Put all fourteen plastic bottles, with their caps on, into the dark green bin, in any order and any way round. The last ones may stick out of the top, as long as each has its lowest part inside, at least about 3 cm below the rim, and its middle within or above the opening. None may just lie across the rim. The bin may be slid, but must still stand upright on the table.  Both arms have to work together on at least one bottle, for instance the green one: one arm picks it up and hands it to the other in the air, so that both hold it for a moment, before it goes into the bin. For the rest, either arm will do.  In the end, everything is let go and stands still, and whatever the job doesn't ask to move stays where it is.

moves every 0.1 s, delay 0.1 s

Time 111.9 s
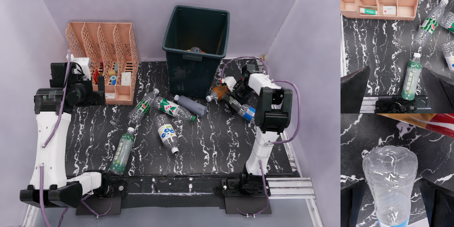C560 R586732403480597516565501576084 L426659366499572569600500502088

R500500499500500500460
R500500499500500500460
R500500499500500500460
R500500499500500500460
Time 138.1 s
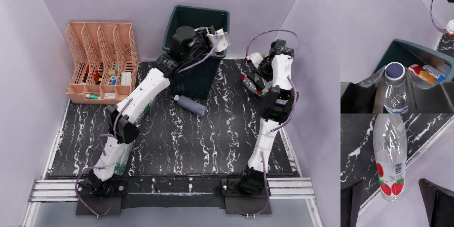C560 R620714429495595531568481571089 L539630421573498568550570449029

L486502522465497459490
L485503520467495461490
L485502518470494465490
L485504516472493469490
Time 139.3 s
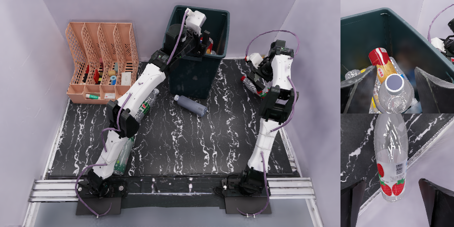C560 R620714429494595530568481571089 L533643431565507576576498435066

R500497501 L495481504504499494521
R501497501 L496485503503499496514
L498488502503499497500
L500491500502500498500
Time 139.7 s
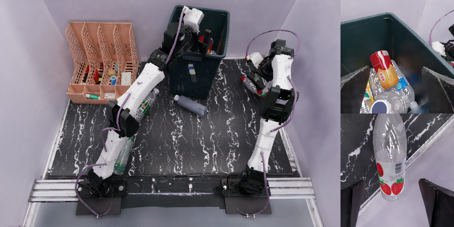C560 R620713429495595531568481571089 L532640432564503577577497436088

L502497499
L503503499
L503503499
L502504499
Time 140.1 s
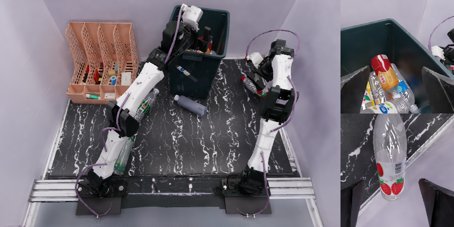C560 R620713429495595531568481571089 L531638432563500577577496437088

L502504499
L502503499
R500503498 L502503499
R500503498 L502503499
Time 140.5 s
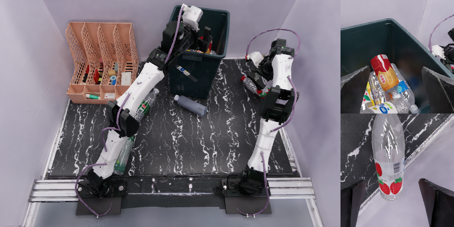C560 R620713430495595532567480571089 L531638432563500577577496437088

R499503498 L502502499
R499503498 L501502499
R499503498
R500503498
R500503498
R499516500 L494498497500500503500
R499528502498501501500 L489496494500499505500
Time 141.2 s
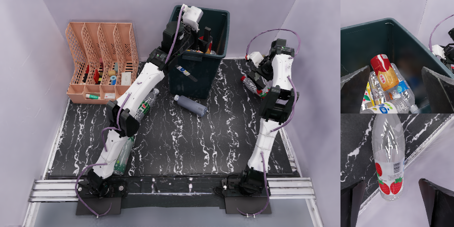C560 R620713430495595532567480571089 L531639432563501577577496437088

R498542507 L473492481497498510500
R500546516 L458486469495497514500
R501545519503501499500 L437482447490496517500
R500543519 L422471431490495517500
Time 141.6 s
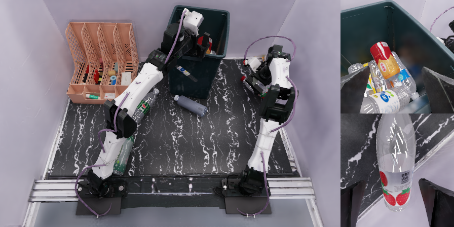C560 R619722429494596529568483571089 L528645429563514577577499437088

R500535515 L415484424486494516500
R501529510 L418503424483494516500
R501522506 L425534432478493516500
R502518504 L431560439473493517500
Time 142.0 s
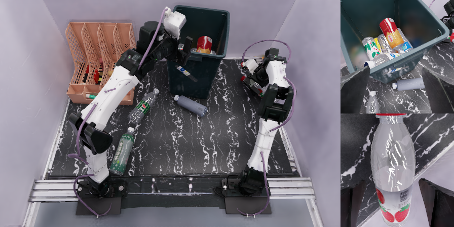C560 R619728432494595531568481570089 L506636406557530576580502439088

R501518503 L434576443469492517500
R501518502 L435578443468490515500
R501517501 L435573441470489513500
R500512500 L436568439472488511500
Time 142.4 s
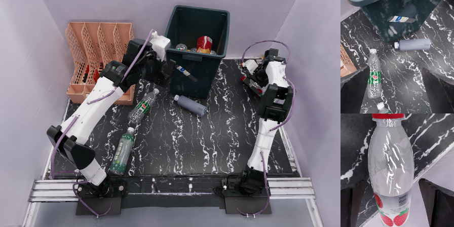C560 R619730433494595531569481570089 L489656390546559567583498445088

R500505500499500500460 L436564438473486510500
R499499501500500500460 L437563438474485510500
R499497501501500500460 L438565439474484511500
R499497501501500500460 L439567439475484512500
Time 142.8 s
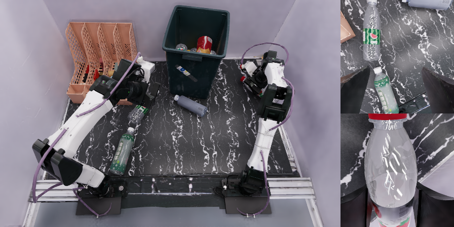C560 R619733433495595530569482570053 L469678370530581551590494458088

R494492499500501500460 L441569440476484512500
R489486497499502500460 L443569442477483512500
R481471497500503500490 L452566452481485511500
R474457498502504500490 L461564463484487509500
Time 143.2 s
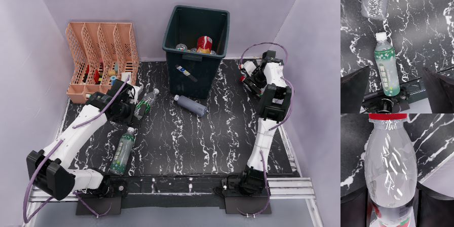C560 R618733433495595530569482570053 L456696356516592536595495471088

R471435502507507501490 L474551475489492507500
R471414507513510500490 L484539485493495504500
R474387513522514500490 L492520494498497502500
R477371516528517500490 L495511498
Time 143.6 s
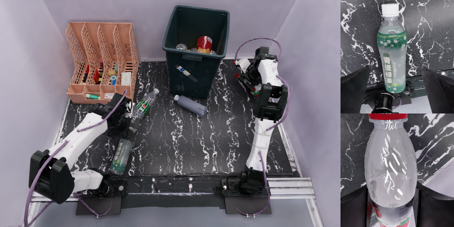C560 R609725434495595531573482566053 L449710348507597524597498478088

R480364515533519502490 L495507497
R481364514535520503490 L494507495499498502500
R481370511537519506490 L493507494498498502500
R482371513539518507490 L493506494498498502500
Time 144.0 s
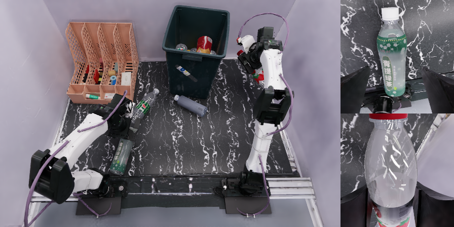C560 R601691439501583556582467547053 L449712349507596526598498478088

R480371512541515509490 L495503496
R478367511544512510490 L498500498
R474364508546509511490 L499499498
R470361504547507512490
